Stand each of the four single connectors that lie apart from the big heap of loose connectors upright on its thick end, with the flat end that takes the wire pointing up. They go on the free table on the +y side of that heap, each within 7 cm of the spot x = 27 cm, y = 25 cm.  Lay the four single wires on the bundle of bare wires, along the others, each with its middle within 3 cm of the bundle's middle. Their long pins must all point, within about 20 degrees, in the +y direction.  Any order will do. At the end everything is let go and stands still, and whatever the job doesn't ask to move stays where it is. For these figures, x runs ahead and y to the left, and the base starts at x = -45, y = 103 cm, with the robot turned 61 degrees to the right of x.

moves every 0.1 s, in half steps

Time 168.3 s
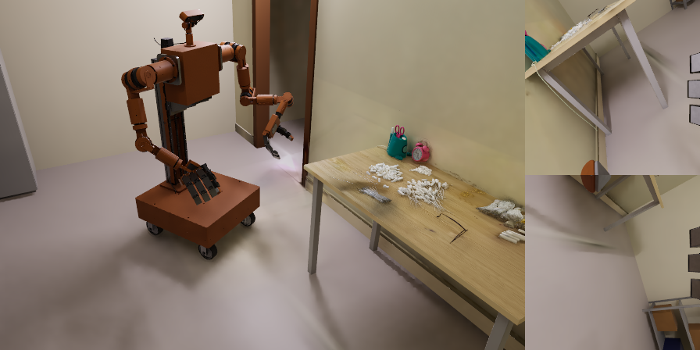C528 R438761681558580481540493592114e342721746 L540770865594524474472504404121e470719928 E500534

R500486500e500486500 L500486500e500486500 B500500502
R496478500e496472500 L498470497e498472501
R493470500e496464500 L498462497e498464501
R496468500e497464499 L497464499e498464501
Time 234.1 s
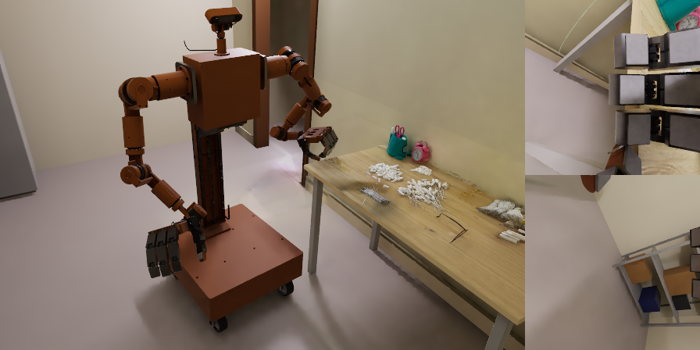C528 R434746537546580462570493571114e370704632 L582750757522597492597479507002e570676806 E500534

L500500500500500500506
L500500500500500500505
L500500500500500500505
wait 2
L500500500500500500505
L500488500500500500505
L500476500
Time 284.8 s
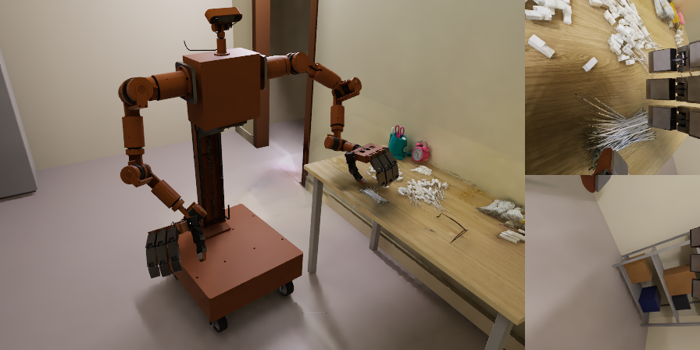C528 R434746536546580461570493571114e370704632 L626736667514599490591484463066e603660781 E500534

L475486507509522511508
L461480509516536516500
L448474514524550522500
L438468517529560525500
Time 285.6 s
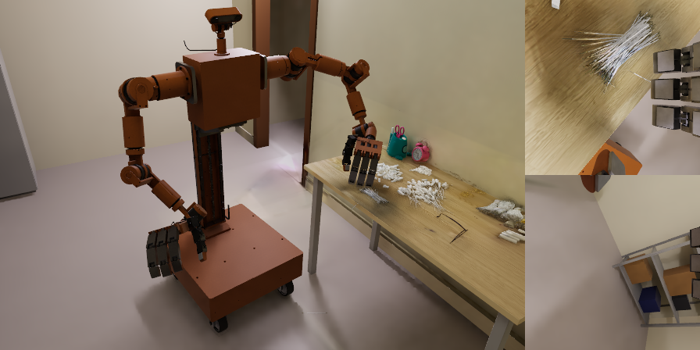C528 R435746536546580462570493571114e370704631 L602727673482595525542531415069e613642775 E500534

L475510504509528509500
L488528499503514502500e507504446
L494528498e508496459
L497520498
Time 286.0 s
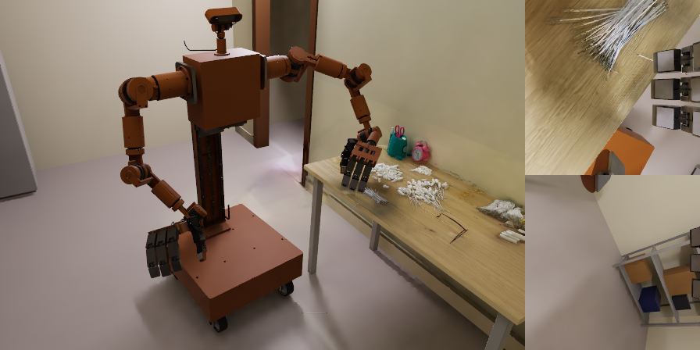C528 R434746536546580461570493571114e370704632 L599732673482593531532535412069e614643765 E500534

L500506497
hold
hold
hold
L500508500
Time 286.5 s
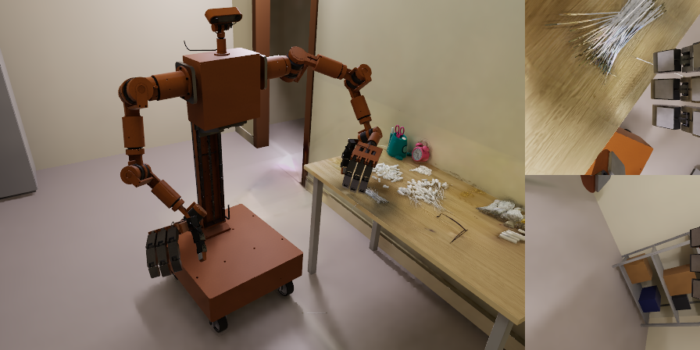C528 R434746536546580461570493571114e370704632 L600733673482594530532534412069e614644764 E500534

L500518500
L500526500499498502500
L501530498
L500524500e497512473
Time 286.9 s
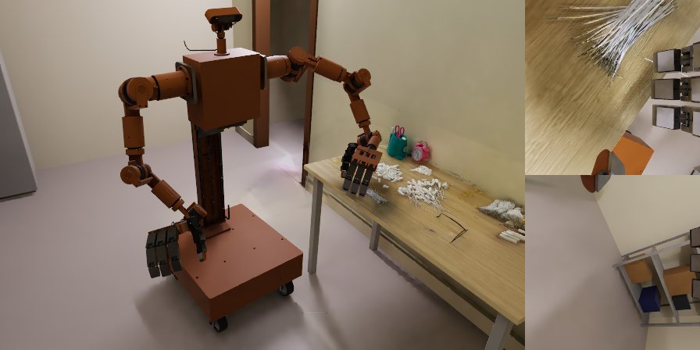C528 R434746536546580461570493571114e370704632 L600738673481594529533534412069e613648762 E500534

L497518500e500504476
L498512499
L500510500
L493508507499496502500
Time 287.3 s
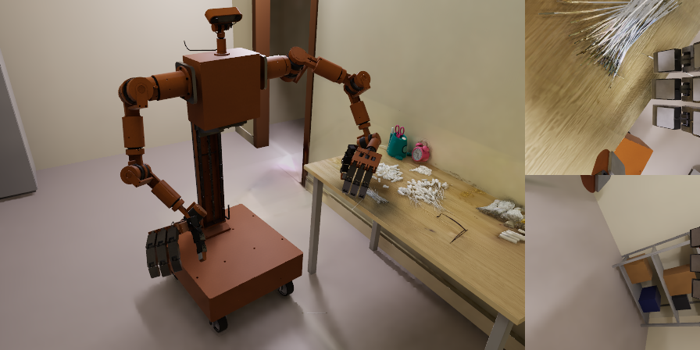C528 R434746536546580461570493571114e370704632 L599740672480594528533533412068e613648760 E500534

L483506513500492500500
L477504511502484501500
L474502509502480501500
L471502509502478501500
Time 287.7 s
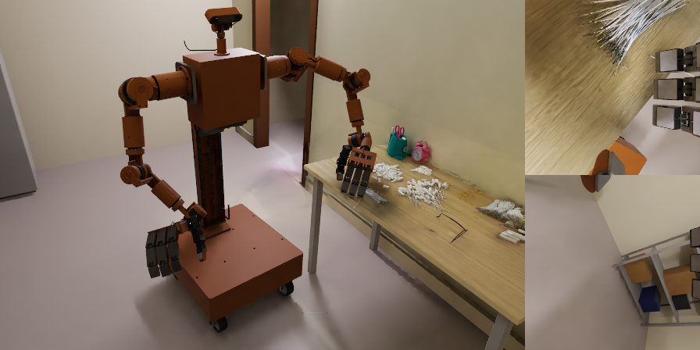C528 R434746536546580461571493571114e370704632 L595741673479594525543532416069e613647767 E500534

L471502509502478501500
L477502508500482503500
L483500507500486503500
L489500505502492501500
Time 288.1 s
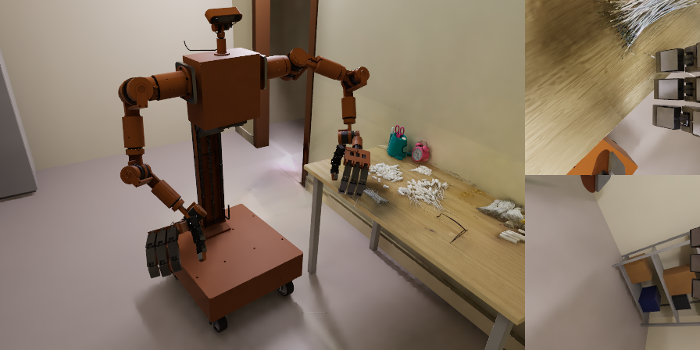C528 R434746536546580461571493571114e370704632 L591741674476594522552532421069e612646774 E500534

L496502502
hold
hold
L493500513
L488502523
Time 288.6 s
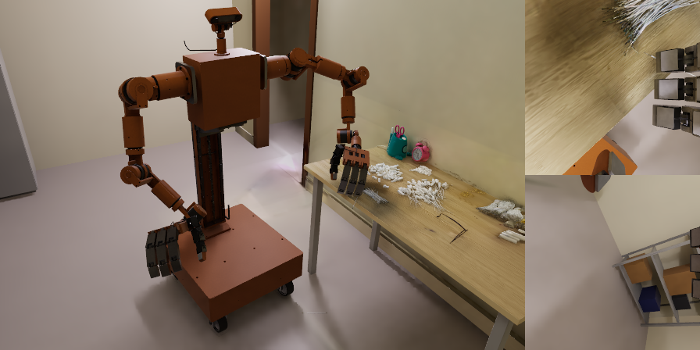C528 R434746536546580461571493571114e370704632 L590741675475594522553532422069e612645775 E500534

L481502533
L475500539502498501500
L477500545500496503500
L479502549500494503500
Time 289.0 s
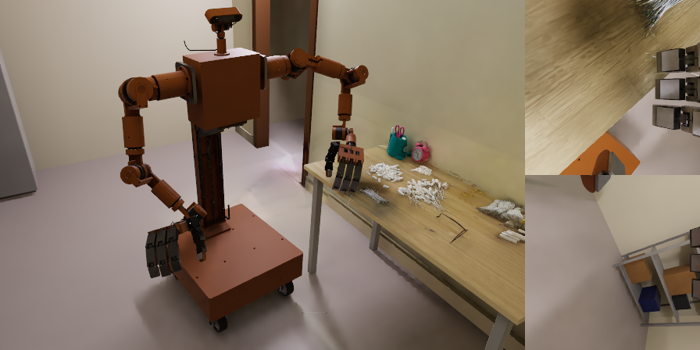C528 R434746536546580461571493571114e370704632 L585741684475594522554532422069e611643781 E500534

L487502552500492500500
L493500554500492500500
L494502557502492501500
L493502554502492501500
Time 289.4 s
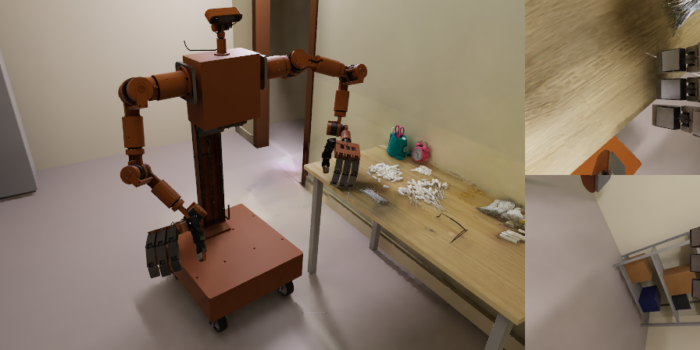C528 R434746536546580461571493571114e370704632 L583741695474594520558532425069e610640786 E500534

L496500539502494501500
L497500528500496500500
L498488513
L499476504
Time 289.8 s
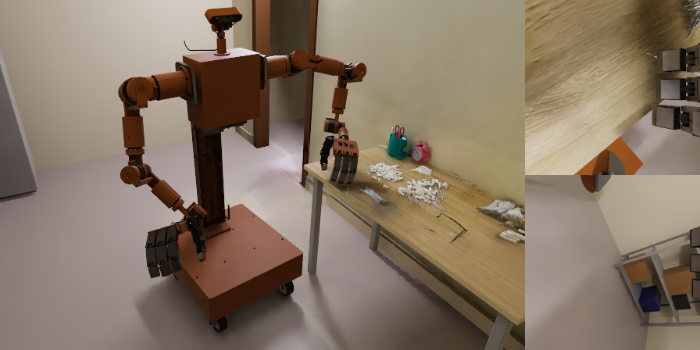C528 R434746536546580461571493571114e370704632 L582740700472594521560534427069e609637789 E500534

L501466491501494498500
L500460483500488497500
L501468451501464491500
L500480424503446485500
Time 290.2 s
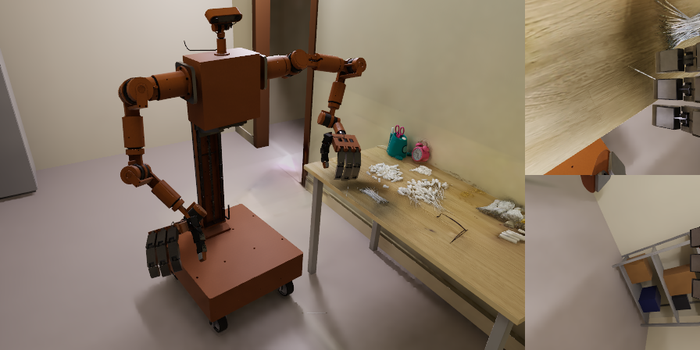C528 R434746536546580462570493571114e370704632 L585733693478596516575527440069e609635791 E500534

L491480420504442491500
L492484425503446492500
L492494443501460496500
L490504463500474500500
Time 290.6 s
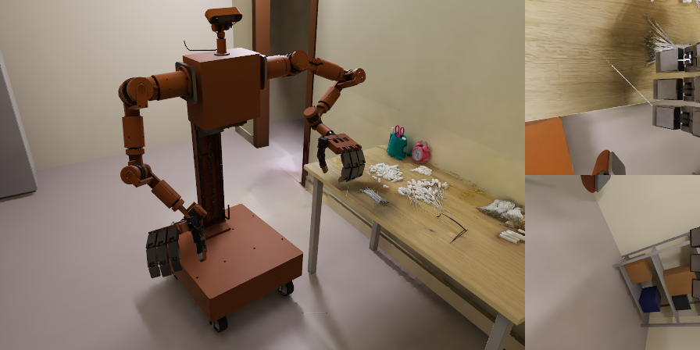C528 R434746536546580462570493571114e370704631 L582730679479597509592523468069e608648784 E500534

L496514482500488500500e501532461
L499518494e504514471
L502510497
hold
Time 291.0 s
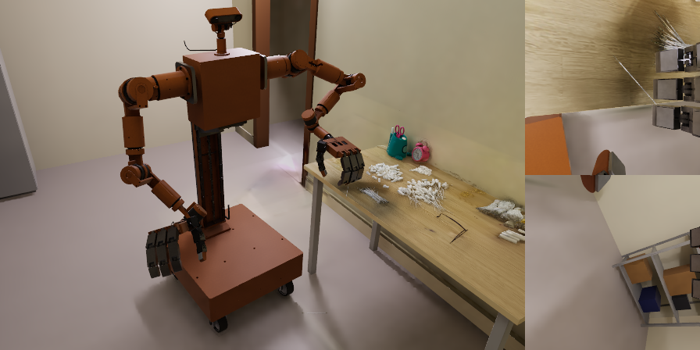C528 R434746536546580462570493571114e370704632 L582734678478597510593524472069e608652780 E500534

hold
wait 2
L498512499501496498500
L498526496501494498500
L498532496500494500500
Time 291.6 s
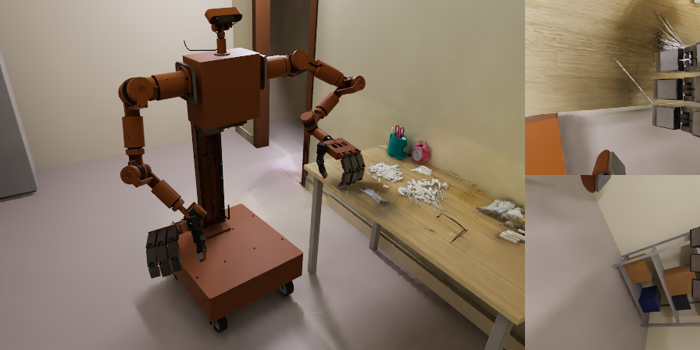C528 R434746536546580462570493571114e370704632 L582736677479597508594522474069e607655778 E500534

L498534499501494498500
L497526500
L497520500e500510480
L496512512e504500488
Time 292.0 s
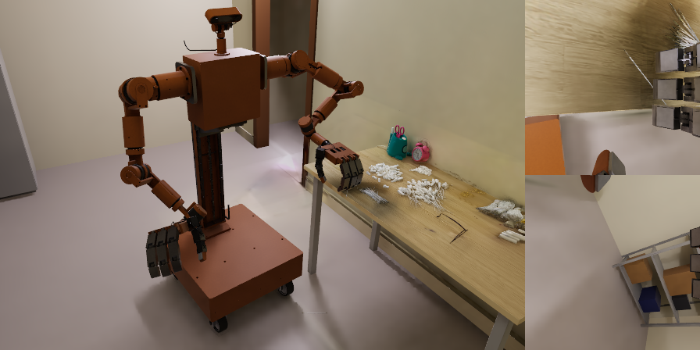C528 R434746536546580462570493571114e370704632 L581742678479597509595522476069e606659776 E500534

L496504522
L488502551
L483502574
L480504589
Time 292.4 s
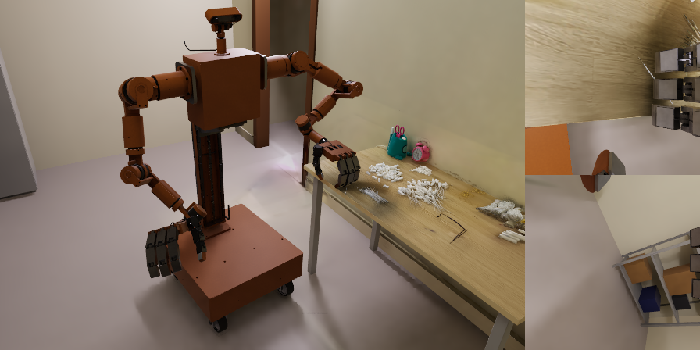C528 R434746536546580461571493571114e370704632 L579742688480598508595522476069e605657779 E500534

L480502594
L477502597500496500500
L477502597e493500520
L474500597500484500500e483522513
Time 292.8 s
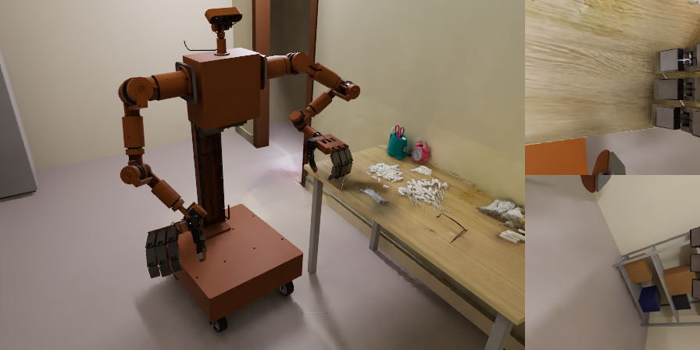C528 R434746536546580461571493571114e370704632 L575742708479598507595522480069e603657785 E500534

L473498592500472500500
L468502593500460503500
L465502593502452501500
L465502593502450501500
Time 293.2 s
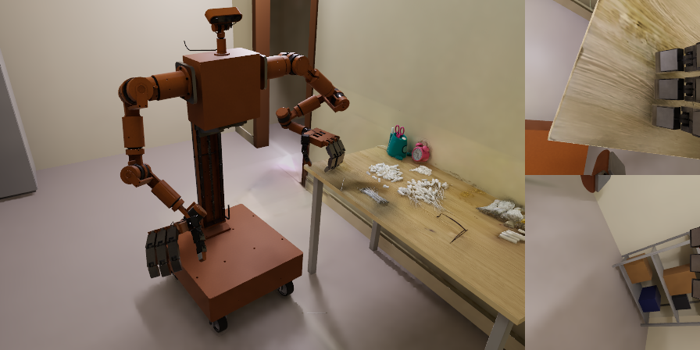C528 R434746536546580461571493571114e370704632 L569742728478597501597522509069e592669789 E500534

L466502592499450502500
L473502579500458500500
L477500562500468500500
L484500543500478500500
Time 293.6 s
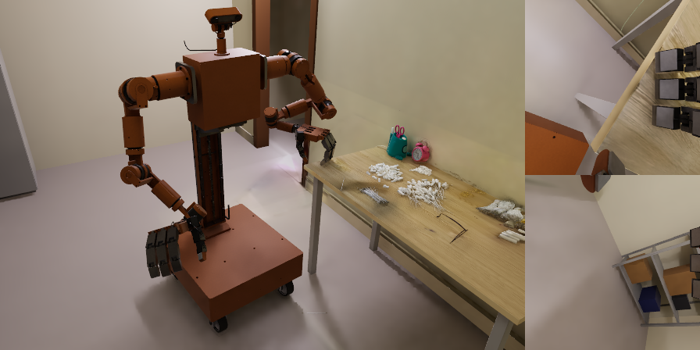C528 R434746536546580461570493571114e370704632 L564743743478597494591522536069e579679794 E500534

L490500525502486501500e467500533
L495490511502494501500e479488536
L495480506
L505474504498504496500
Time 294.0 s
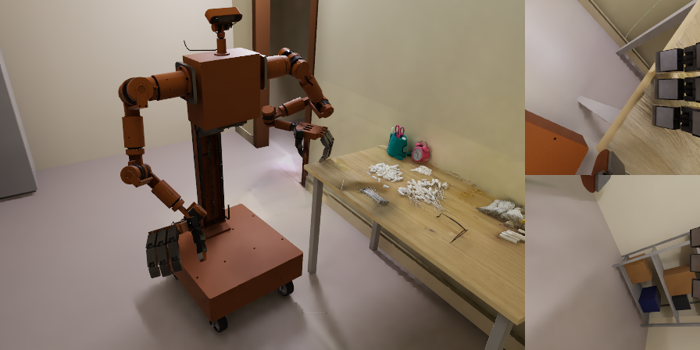C528 R434746536546580462570493571114e370704632 L563740745479598493590522539069e576677800 E500534

L512470504497510490500
L531484512498526476500e516466529
L549500518497540463500e519458531
L555506523499544457500
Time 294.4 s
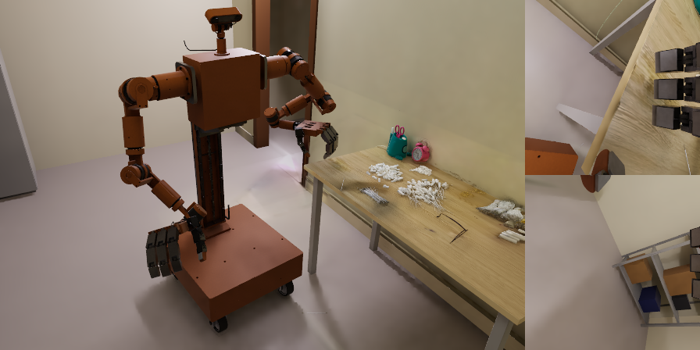C528 R434746536546580461570493571114e370704632 L571738748497600494598504519069e579672803 E500534

L555506520499544457500
L546504516499538464500
L535502513499528474500
L524502508497518483500e498488513
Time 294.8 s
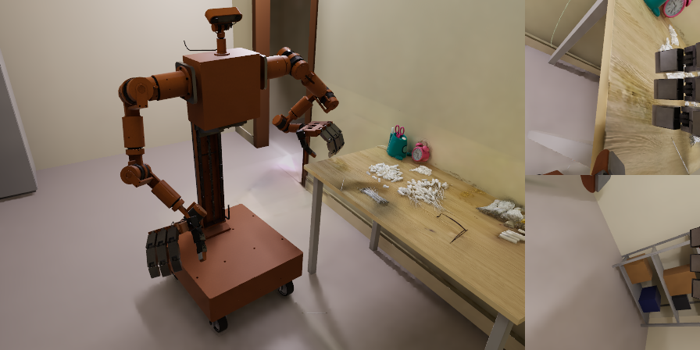C528 R434746536546580461570493571114e370704632 L579739751518598490598481495069e582669804 E500534

L515502503498512489500e494490515
L505502504502506494500
hold
hold
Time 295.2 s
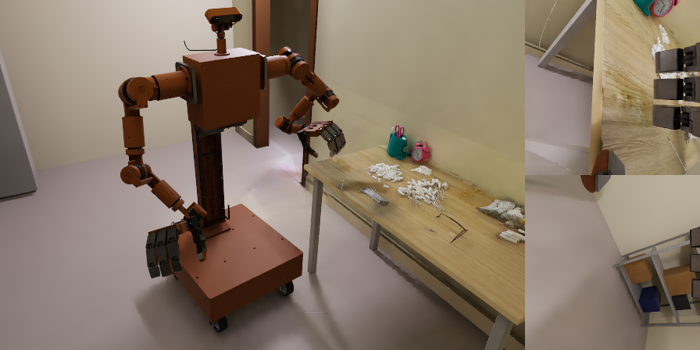C528 R434746536546580461570493571114e370704632 L581739751522597490597477491069e582667806 E500534

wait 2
L501496488500502503500
L499492477504504505500
L501486451507512510500
L502480425508516516500
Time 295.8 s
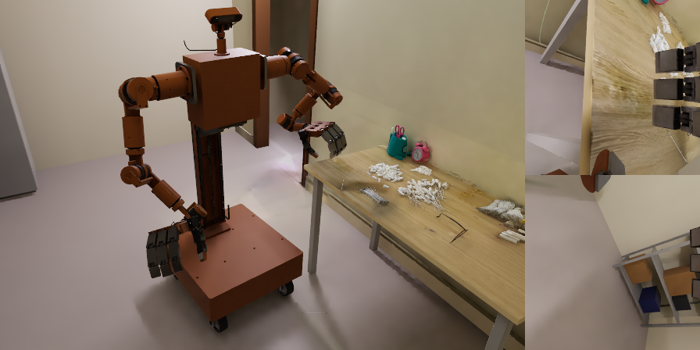C528 R435746536546580462570493571114e370704631 L580737744516599493597484485069e588662805 E500534

L505474405512520518500
L504472392514524522500
L506472386515524523500
L508474384516524522500
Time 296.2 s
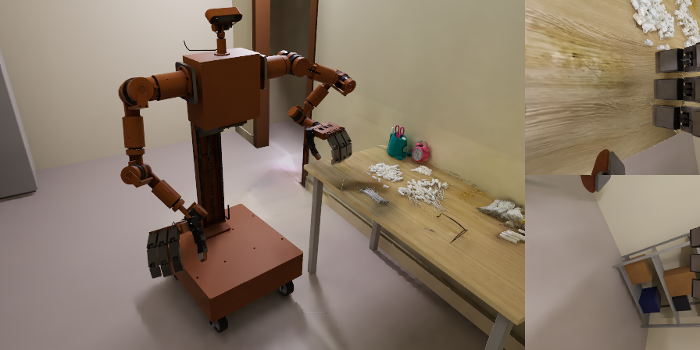C528 R435746536546580462570493571114e371704631 L580732722498600502595502468069e600646800 E500534

L508478390515524521500
L506476390515524521500
L507482409513520517500
L507486426509516514500
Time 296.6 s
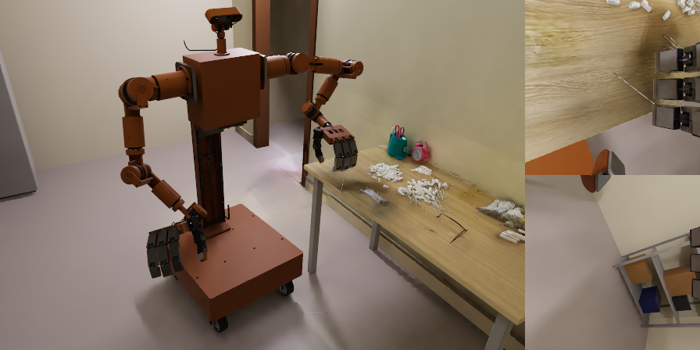C528 R435746536546580462570493571114e370704631 L581728701485598513587519454069e606634797 E500534

L506510455506510509500
L502532480502504504500
L500530493e508524476
L497522498e508514479
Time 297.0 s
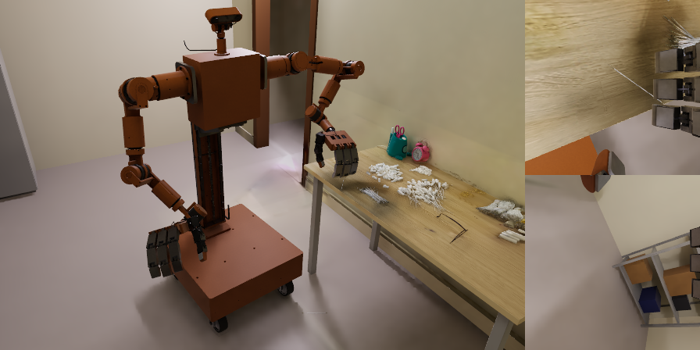C528 R435746536546580462570493571114e370704631 L581733697482597516585524452069e607636795 E500534

L502508494
hold
hold
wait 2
L500514500
